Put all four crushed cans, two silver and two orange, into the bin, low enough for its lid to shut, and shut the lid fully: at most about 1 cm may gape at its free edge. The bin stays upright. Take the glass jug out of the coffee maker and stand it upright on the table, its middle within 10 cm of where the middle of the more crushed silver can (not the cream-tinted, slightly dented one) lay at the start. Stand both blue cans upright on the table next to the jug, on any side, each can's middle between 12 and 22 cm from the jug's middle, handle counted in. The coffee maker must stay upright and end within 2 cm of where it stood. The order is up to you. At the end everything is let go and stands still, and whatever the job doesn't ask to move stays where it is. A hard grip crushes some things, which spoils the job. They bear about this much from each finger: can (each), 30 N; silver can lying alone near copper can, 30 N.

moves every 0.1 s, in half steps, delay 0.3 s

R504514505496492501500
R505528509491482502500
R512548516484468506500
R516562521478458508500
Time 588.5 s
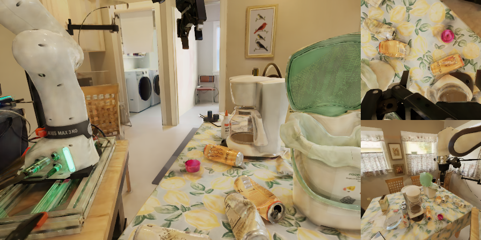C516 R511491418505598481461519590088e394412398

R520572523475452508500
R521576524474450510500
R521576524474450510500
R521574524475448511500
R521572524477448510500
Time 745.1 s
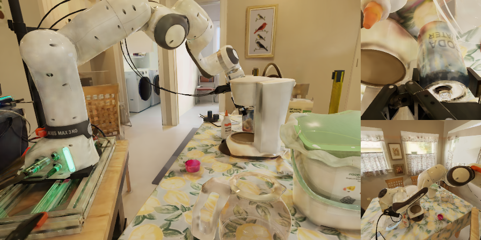C516 R583563492529589464580498560064e486468433

R476490476497504505500
R479492479498504504500
R480488483
R484486485
R488488489
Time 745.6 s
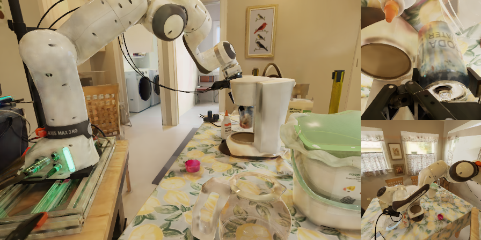C516 R581561491529588463580499560064e485463431

R493492492
R497498497
hold
R503504500
R504504502
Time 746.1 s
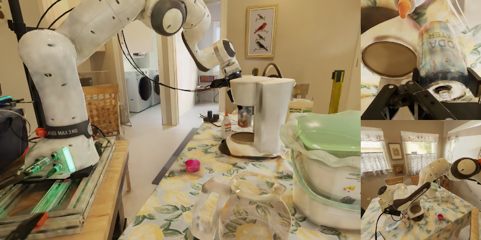C516 R578558489527589462581500559064e484460430

R505502503
R504502505
R504502507
R504502507
R504502507
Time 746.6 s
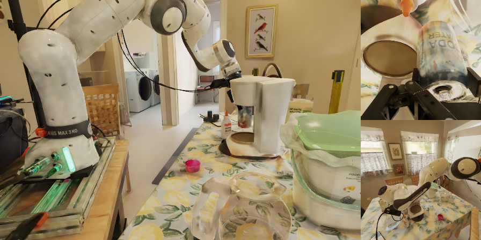C516 R578559489527588462581500559064e484460430

R505502506
R504502505
R505502503
R505502503
R505502503
R503504503
R503504503
R500504503
R500504503
hold
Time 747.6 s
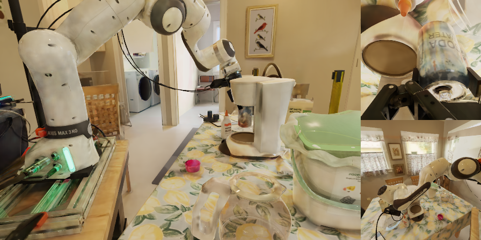C516 R579558489528588462581500559064e484460430

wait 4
R495472497500498500500
R488444495500494500500
R465406493
R441374488
R404368475496502501500
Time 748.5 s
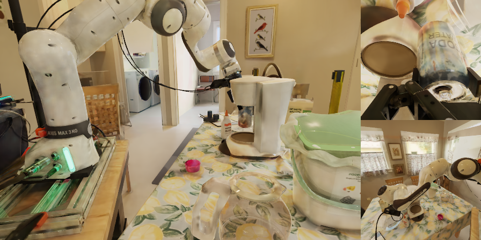C516 R579558490528588463581499559064e483458430

R375376463494508502500
R395416459491508502500
R396450445492510499500
R398478435492512499500
R391490428493516501500
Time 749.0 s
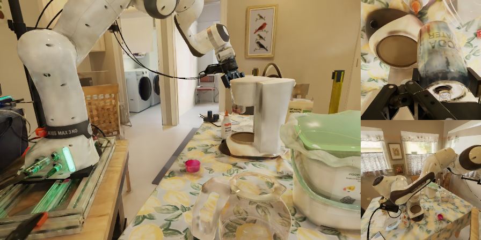C516 R568538493527590465582498557064e478446426

R395496419494516500500
R398500411494516500500e429418458
R404506406495514497500e425420460
R425504420495512497500
R431506412496512495500
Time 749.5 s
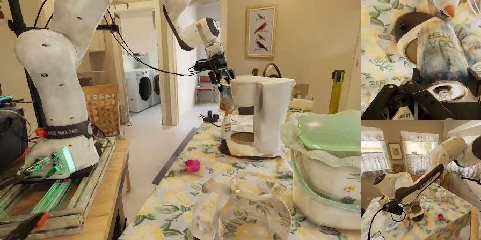C516 R553537486522590461587501550064e470435422

R434512406496512495500
R432518395496514495500
R442512410496510495500
R444512406496512495500
R444512403496512495500
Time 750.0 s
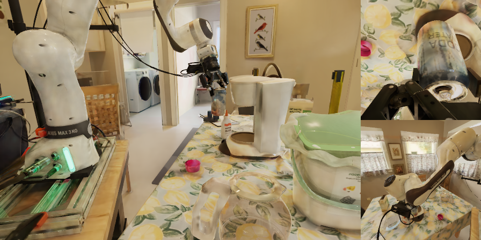C516 R542540475518589459590501543064e463428417

R440516393497514497500
R451510407497512497500
R453510403497512497500
R453510398496514495500
R451514389496516495500
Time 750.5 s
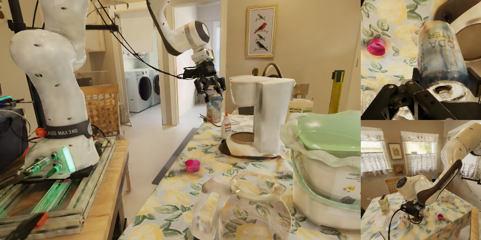C516 R536544462515589458593501536064e458423413

R455510406496512495500
R458508404497512497500
R457508399497514497500
R458512388497516497500
R462508405497514497500
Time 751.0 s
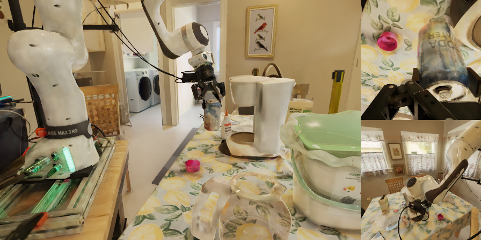C516 R532548448512589457596501528064e453419409

R461510404497514497500
R461510401497514497500
R459514392497516497500
R462510408497512497500
R464512407497512497500
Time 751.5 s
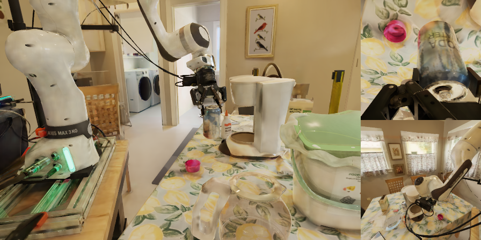C516 R529551434508590456598501519064e449417407

R464514404496512498500
R463516394496514498500
R466514410495512497500
R466516407495510497500
R467518404495510497500
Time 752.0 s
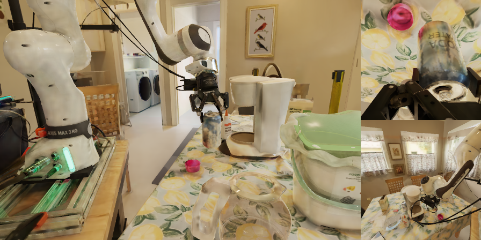C516 R527554419503590456599501510064e447416404

R464520396495510497500
R466516413495508497500
R468516411495508497500
R466518410493508498500
R467522401493510498500
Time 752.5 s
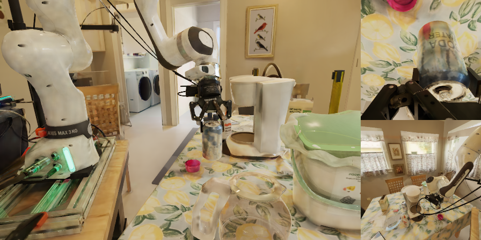C516 R525559403500590456600501502064e447416400

R468520421496506498500
R469532429497506500500
R470542438497504500500
R471548443497504500500
R473542457
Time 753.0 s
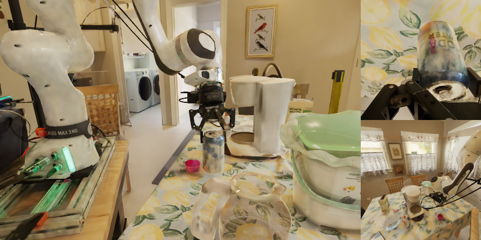C516 R523561389498589455600500495064e448416397

R475544471
R477542483
R479540489
R482538492
R485534492
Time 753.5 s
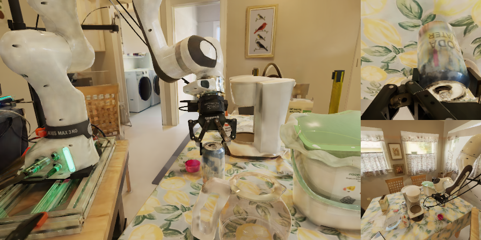C516 R522568382497589454600500493064e451418394

R488526492
R488524492
R488524492
R488526492e518510503
R488524495e515508505
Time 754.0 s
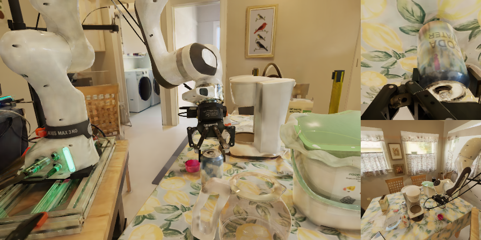C516 R521572382497589454600500493064e455420393

R488518495
R487512498
R487508498
R487508498
R486508496
